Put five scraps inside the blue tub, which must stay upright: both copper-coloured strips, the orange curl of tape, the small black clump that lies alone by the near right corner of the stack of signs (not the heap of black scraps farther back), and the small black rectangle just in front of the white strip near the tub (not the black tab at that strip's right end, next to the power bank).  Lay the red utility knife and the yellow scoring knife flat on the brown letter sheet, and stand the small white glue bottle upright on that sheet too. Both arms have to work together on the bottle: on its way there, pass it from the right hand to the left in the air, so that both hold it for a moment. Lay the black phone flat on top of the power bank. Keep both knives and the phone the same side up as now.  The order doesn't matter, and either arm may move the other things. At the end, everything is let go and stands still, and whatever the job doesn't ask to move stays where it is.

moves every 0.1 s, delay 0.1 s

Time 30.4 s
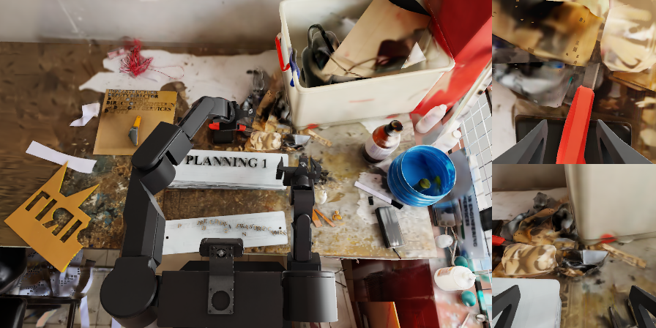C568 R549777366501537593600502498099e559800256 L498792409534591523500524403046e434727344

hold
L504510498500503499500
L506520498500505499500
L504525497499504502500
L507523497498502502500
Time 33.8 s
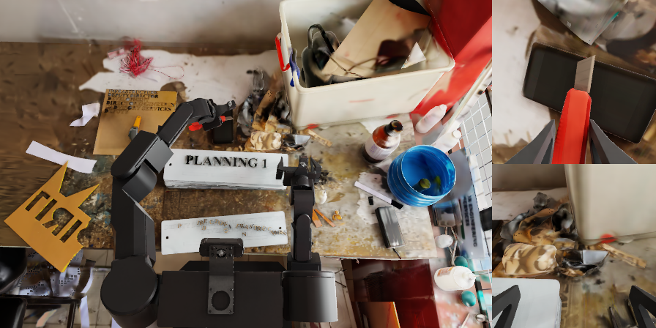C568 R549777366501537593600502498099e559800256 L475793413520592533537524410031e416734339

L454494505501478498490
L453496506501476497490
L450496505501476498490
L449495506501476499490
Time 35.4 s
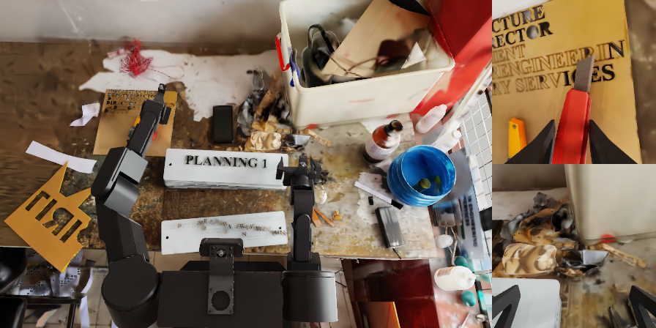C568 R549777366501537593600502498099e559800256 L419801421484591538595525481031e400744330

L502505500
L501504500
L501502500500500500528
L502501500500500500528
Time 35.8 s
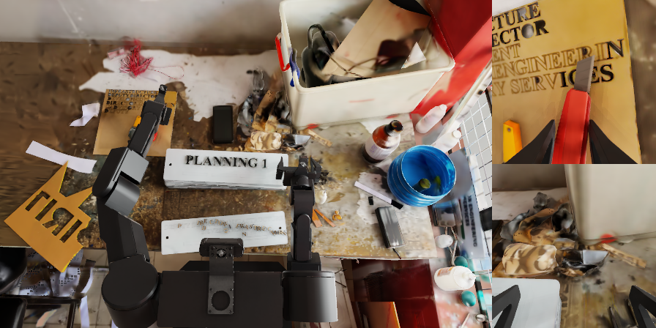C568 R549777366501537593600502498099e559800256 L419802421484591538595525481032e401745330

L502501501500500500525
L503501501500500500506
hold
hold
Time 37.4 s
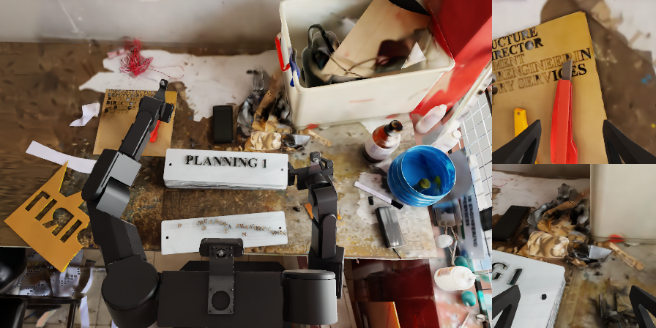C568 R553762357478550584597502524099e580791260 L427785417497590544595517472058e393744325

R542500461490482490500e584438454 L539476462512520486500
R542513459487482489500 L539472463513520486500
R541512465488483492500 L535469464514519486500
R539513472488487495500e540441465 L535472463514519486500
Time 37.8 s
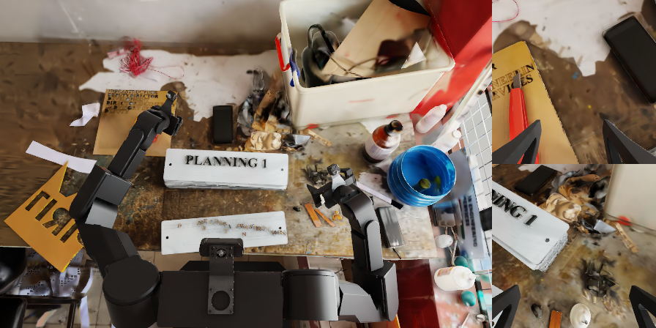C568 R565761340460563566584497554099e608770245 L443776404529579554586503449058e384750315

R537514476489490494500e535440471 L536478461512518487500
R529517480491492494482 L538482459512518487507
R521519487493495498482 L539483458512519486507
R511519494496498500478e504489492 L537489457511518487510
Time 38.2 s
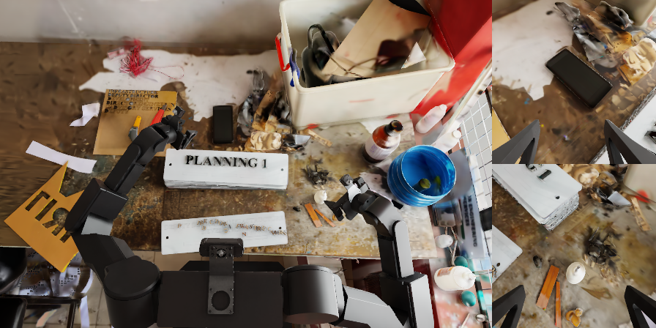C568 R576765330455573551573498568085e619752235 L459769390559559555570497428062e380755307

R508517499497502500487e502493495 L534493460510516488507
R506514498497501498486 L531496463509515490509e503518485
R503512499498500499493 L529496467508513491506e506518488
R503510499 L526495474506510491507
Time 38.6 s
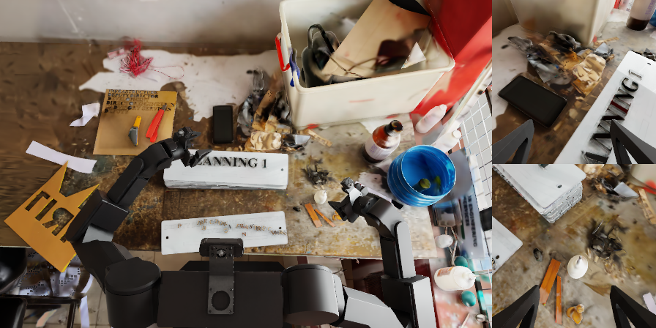C568 R577770330454574549573499569062e619751233 L472767376579541546552497415073e379761301

R503507499 L525495476506509493500
R503505500 L517496482505507495500
R503505499 L514497484503506496500
R503505499 L511497488502504497500
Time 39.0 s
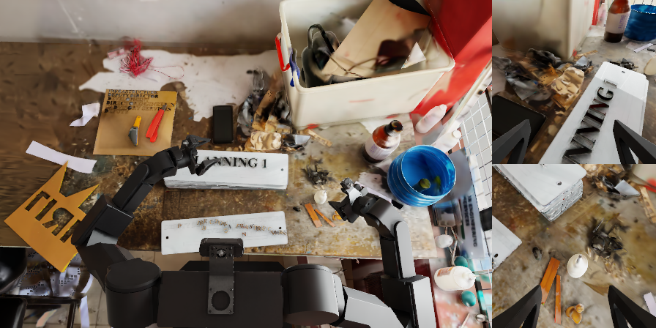C568 R577770330454574549572499569060e619751233 L479767369586531541543499410078e381765299

R503505500 L510496489502504498500
R502504500 L507497490501503499500
R501502499 L505497492
L505497493
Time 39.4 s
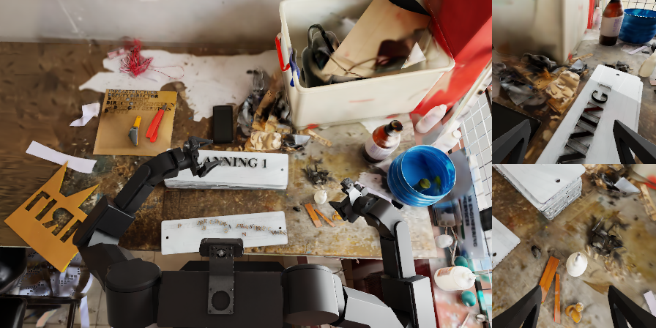C568 R578771329454575548573500569060e619751233 L481766368588528539541499409078e382766299

L504497493
L505497493
L504498495
L502499497
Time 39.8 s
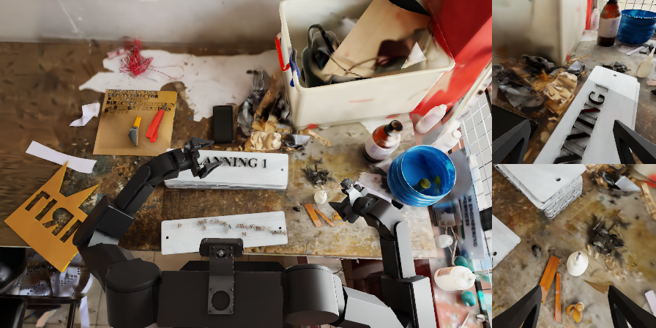C568 R578772329454575548573500569060e619751233 L482766367588528538540500408078e382766298

hold
hold
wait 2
R495509507
R491517514500501501500
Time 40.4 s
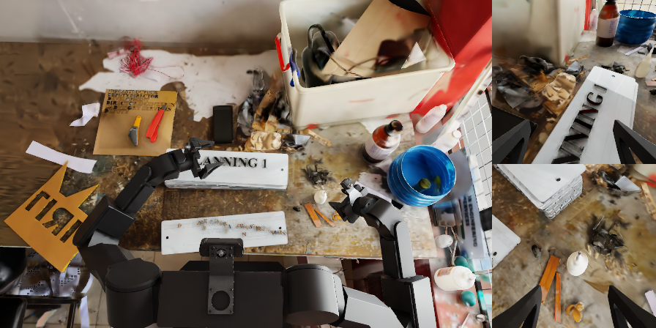C568 R578773329455575548573500569060e619752234 L482766366588528538539500408078e382767298

R485519518
R484518520502501502500
R485516516502500502490
R487512513501500502490
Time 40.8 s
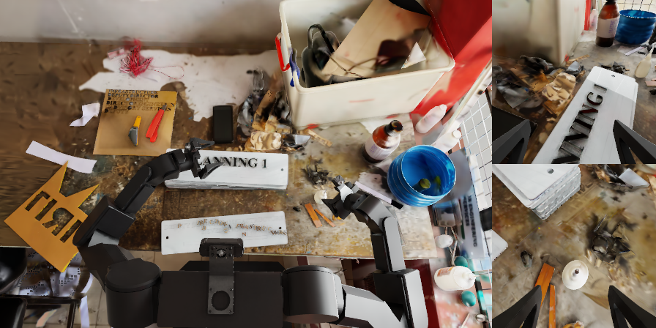C568 R574781335456576548574500568058e617757239 L482766366588528538539500408078e382767298

R491507511501500501492
R491504511
R493502509
R494501507
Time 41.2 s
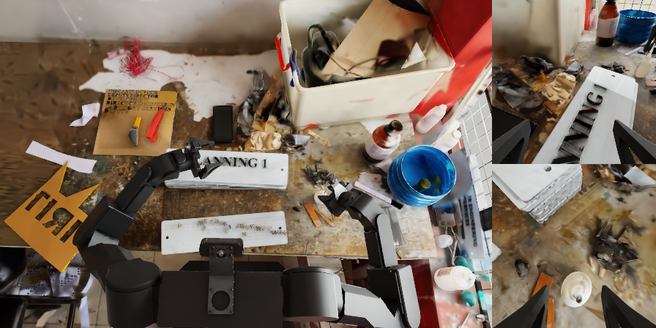C568 R571786338455576548574501568048e615761241 L482766366588528538539500408078e382767298

R496499506
R497497506
R497496505502500501460
R497496505502500501460
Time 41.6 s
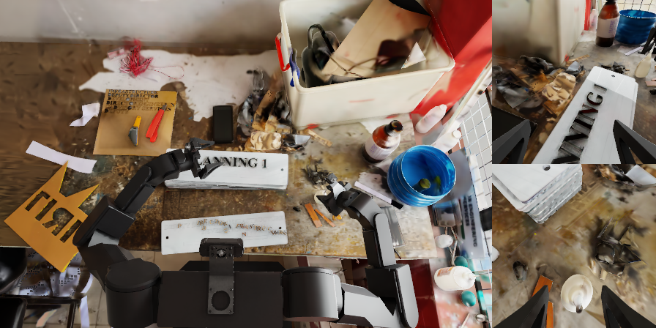C568 R571787338455576548574501568040e615762242 L482766366588528538539500408078e382767298

R497496505502500501468
R497496505502500501486
R497496503501499500487
R498498502501499500487
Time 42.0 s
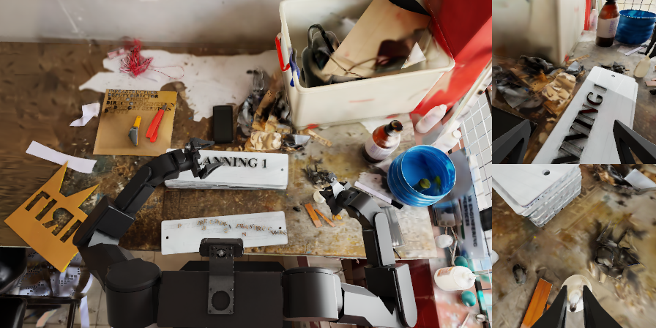C568 R570786339455575549574501568014e614762243 L482766366588528538539500408078e382767298

R499498501501500500487
hold
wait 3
R499485501
R500472502
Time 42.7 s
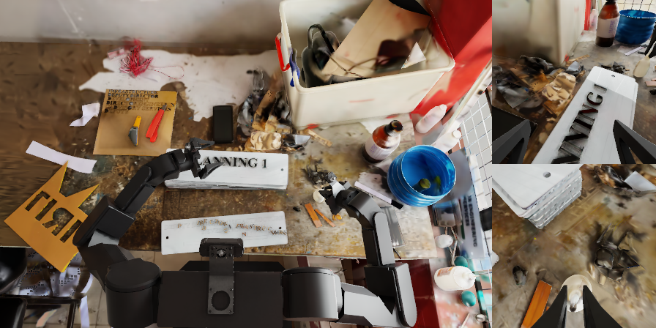C568 R570786339455575548574501567014e615762244 L482766366588528538539500408078e382767298

R497449505502498500490
R500436506503498498490
R490439510504496497490
R479449510503494498490e519462531
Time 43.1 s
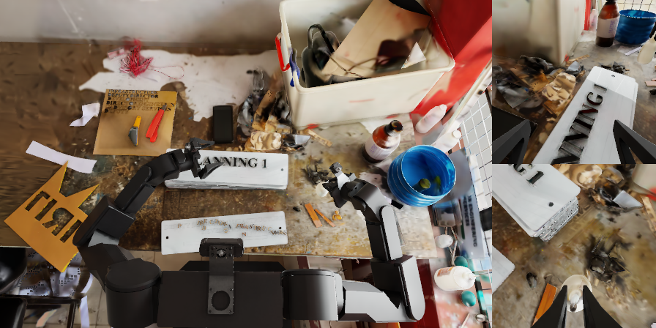C568 R570769342454575548575503566014e618756250 L482766366588528538539500408078e382767298

R459466512502490499490e512470542
R453480512501488495490
R441490514501487499490
R435496516501487502490e480510558
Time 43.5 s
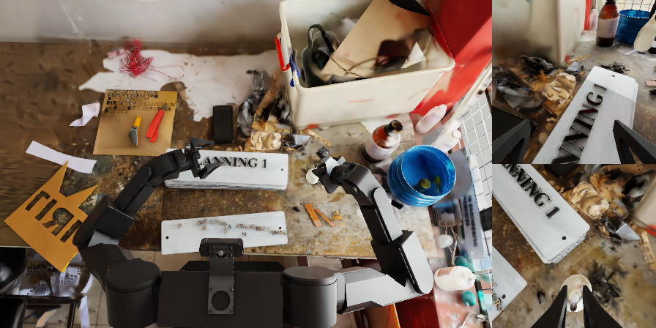C568 R556757349451575544567500574014e621748267 L482766366588528538539500408078e382767298

R435499516501487501490e479503557
R443498517501488498490
R442498519500488501490
R441501521499489501490e467498554
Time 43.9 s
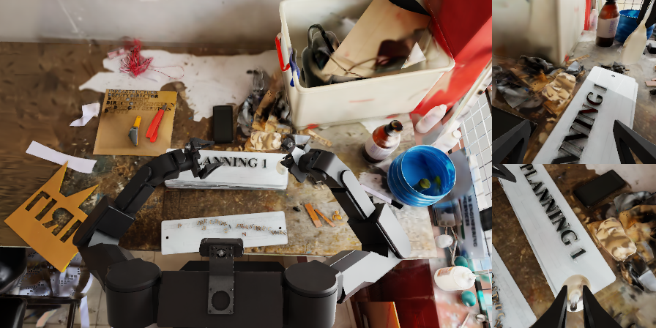C568 R530755355443574536553499585014e611752290 L482766366588528538539500408078e382767298

R446501522498491500490e470488550
R450500522499491498490
R453501520499492500490
R456502516499492500490e471487534
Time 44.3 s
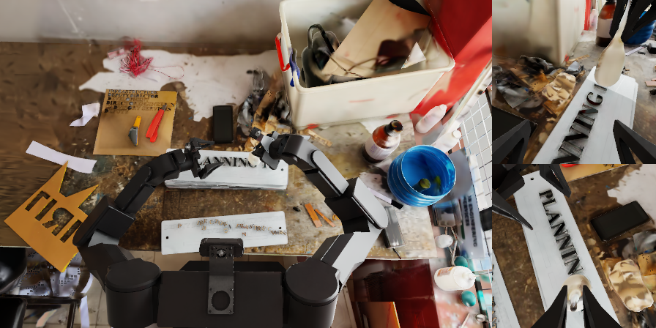C568 R508755363438574527539499592014e598750309 L482766366588528538539500408078e382767298

R469502515499495499490e482481526
R478501514499496498490
R482501510499497500490
R484503506498498500490
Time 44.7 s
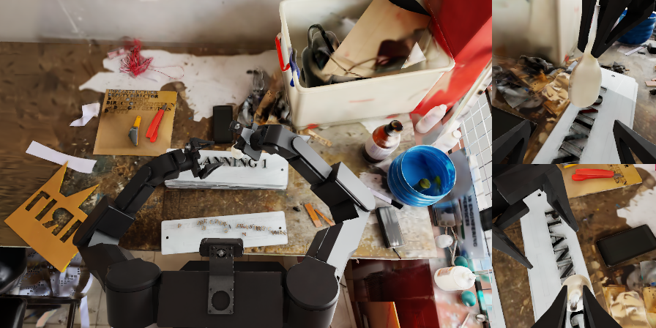C568 R495755368437574522531499595014e589746320 L482766366588528538539500408078e382767298

R490502506e496486509
R492500506499499500490e498483509
R499500504
R503502504
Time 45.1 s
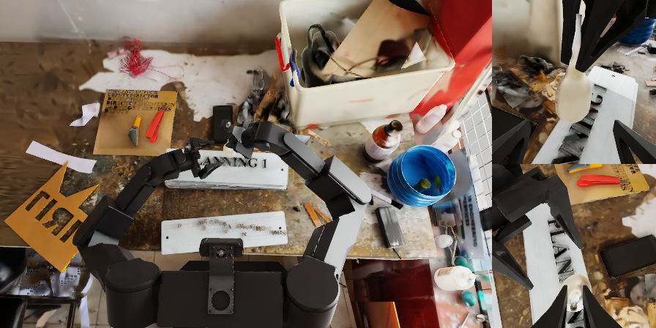C568 R490755370436574520529499596014e586743324 L482766366588528538539500408078e382767298

R502502501
R502502500
R502502500
R502502500
R502501501
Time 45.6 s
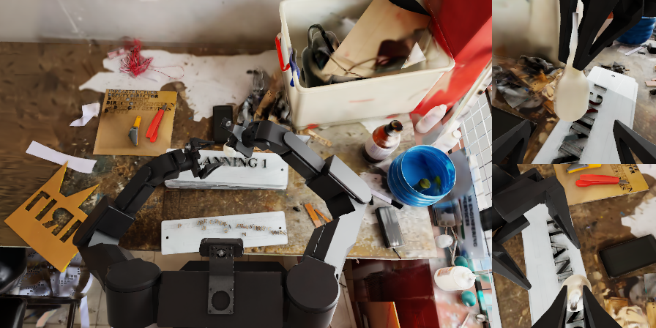C568 R490755370436574520529499596014e586743324 L482766366588528538539500408078e382767298

R502501501
hold
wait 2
L511501505
L522501509
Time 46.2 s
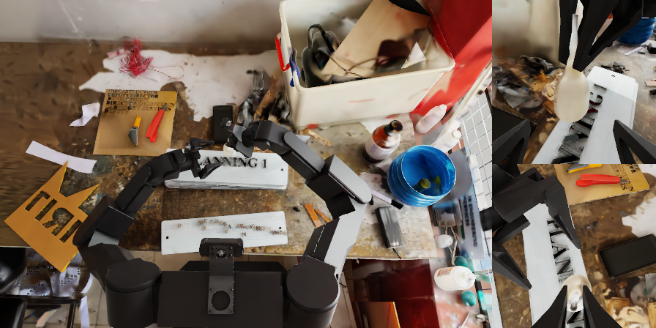C568 R490755370436574519529500596014e586743324 L482766366588528538540500408078e383767299

L529501512
L525500516
L515501517501499500494
L512502514501499500494
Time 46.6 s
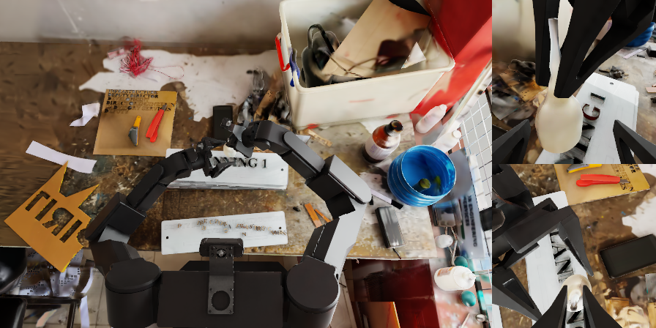C568 R490755370436574519529500596014e586743324 L492767367589527536538499408077e390770303

L508502512501499500495
L507500510
L503499510
L502497508
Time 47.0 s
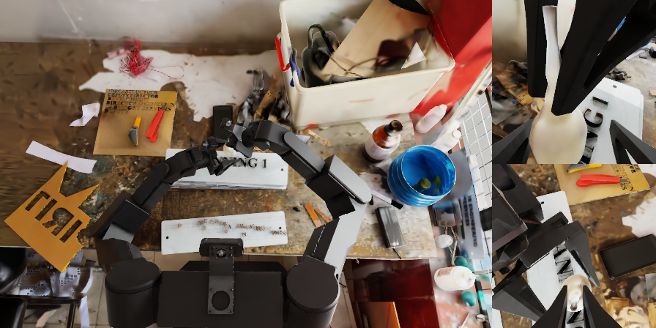C568 R490755370436574519529500596014e586743324 L495769369589527536538499408071e393771305

L501497508501499501460
L501497507501499501460
L502496505501500500460
R501499502 L503495501501501500460
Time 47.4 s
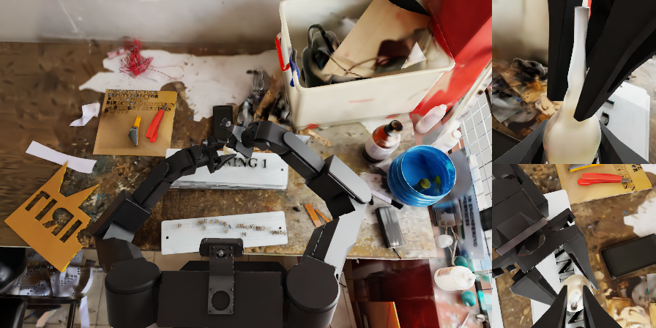C568 R490756370436575518528500596014e586743324 L495769371588528538540499408043e393771305

R501499502 L503496502501501500460
L503496501501501500460
L503497500
L503497500
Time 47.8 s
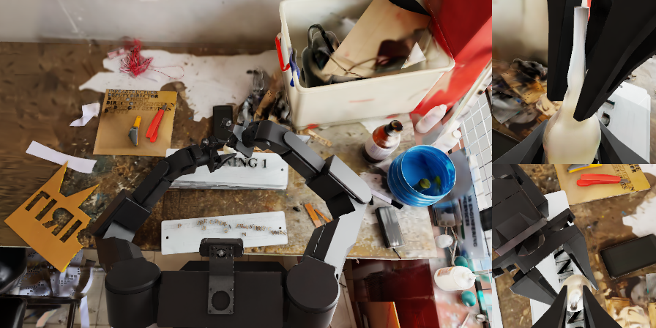C568 R490755370436574519529500596014e586743324 L495769371588528538540499408043e393770306

L502498500
L502498499
L501498499
L502498499
L501499499
L501499499
R499500499500499500532 L501498499
R499500499500500500532 L501499499
R499500500500500500526
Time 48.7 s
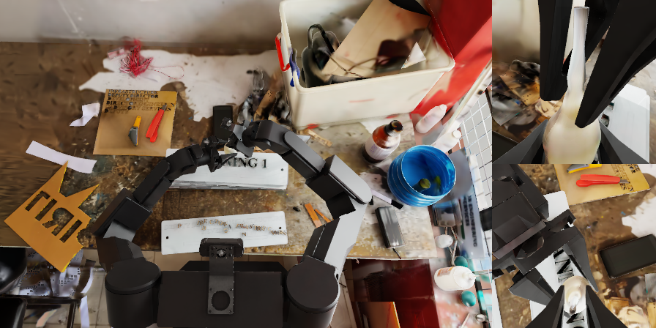C568 R490755370436574519529500596029e586743324 L496768371589528537538500408043e393770306

R499500499500499500507 L494502503
L493503503
L494503503
L496502502
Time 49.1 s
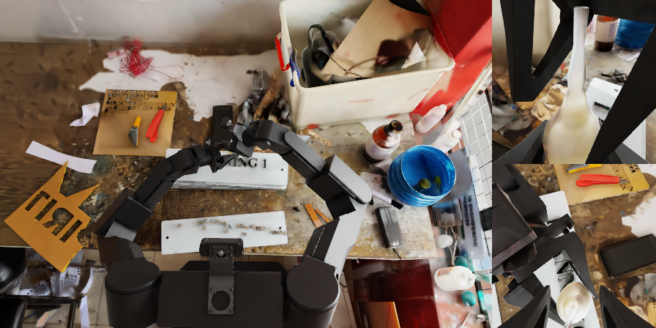C568 R490755370436574519529500596044e587742324 L497767370589527536538500407043e394770307

R508490497 L496503501
R517481495 L496503501
R529477491500502498500 L497503501
R536478487500505497500e533475485 L498502501
R540494477498508493500e538476479 L486498495
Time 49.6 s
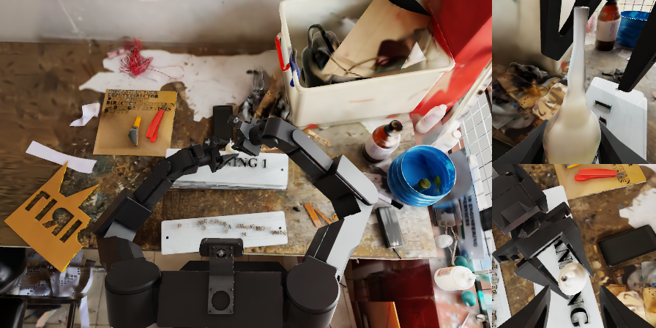C568 R497750369438576518532503595044e592739321 L497768371589527537538500408043e393770306

R546509470496510487500 L474494489
R545519463493511487500 L455491486501497500490
R544521461492511488500 L447491485501496499490
R546526460491511487500e533479469 L441496494500493500490
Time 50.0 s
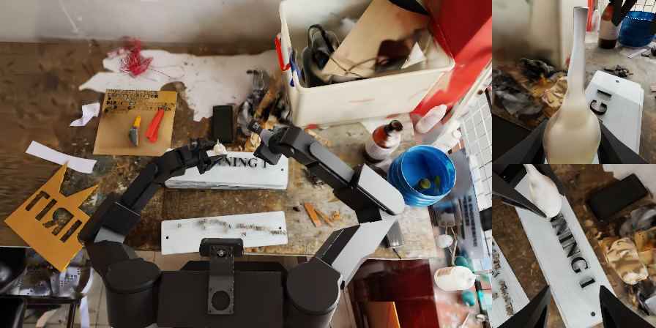C568 R516752361455586523551503586044e605731312 L484765368588527539541500409043e384767300

R547527461491512487500e531474469 L440500507500489501490
R548524464493512486500 L441503513500487500490e478493470
R544522467494512488500 L441507515500486499490e482495471
R540530467493512490500 L439509518499486499490
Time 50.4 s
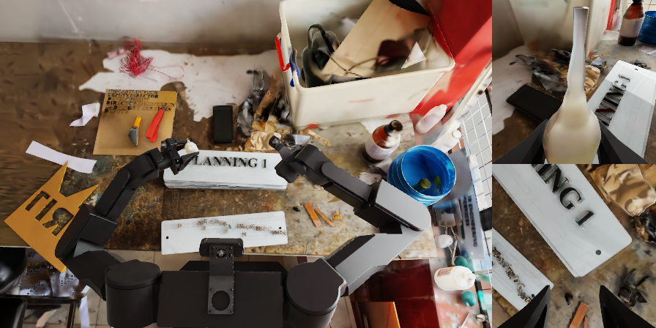C568 R536762349475595519569503572044e616724300 L461764371581526552553501415043e372761288

R540539465493512491500e518488470 L434513521498485501490
R535544468494511494495e516489473 L433511522498484501490
R532542472496510495495 L435513520498484500490
R523537480498509498494 L435512520498485499490
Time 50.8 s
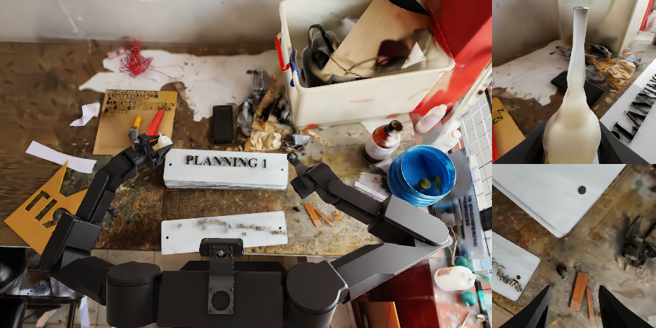C568 R552776340488598517582500557041e622721290 L437766379570526567568502427043e365757280

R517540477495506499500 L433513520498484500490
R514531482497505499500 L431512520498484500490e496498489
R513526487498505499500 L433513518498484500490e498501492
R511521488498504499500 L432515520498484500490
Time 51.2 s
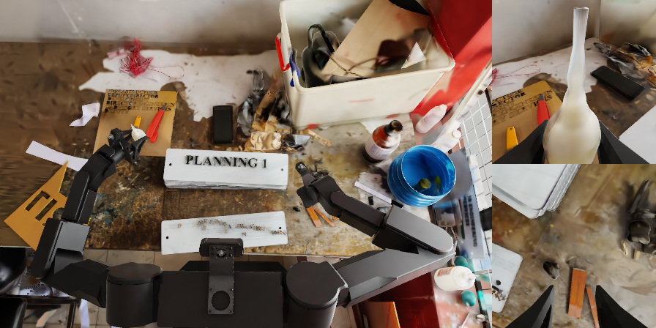C568 R557788335490598516587501549037e624723285 L413767387556525579581501442043e362754276

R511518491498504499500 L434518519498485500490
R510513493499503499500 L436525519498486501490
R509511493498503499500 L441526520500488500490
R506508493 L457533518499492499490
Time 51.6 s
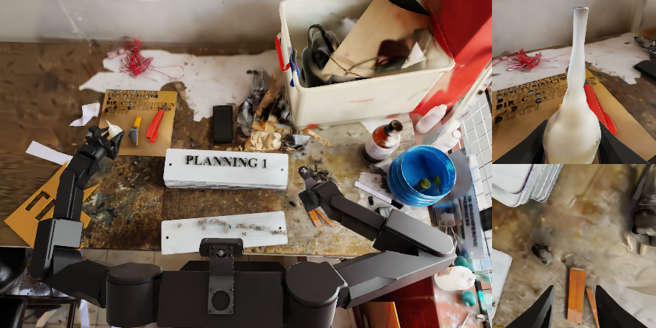C568 R559793333490598516589501546037e624723283 L390774394541526587590502457043e362754276

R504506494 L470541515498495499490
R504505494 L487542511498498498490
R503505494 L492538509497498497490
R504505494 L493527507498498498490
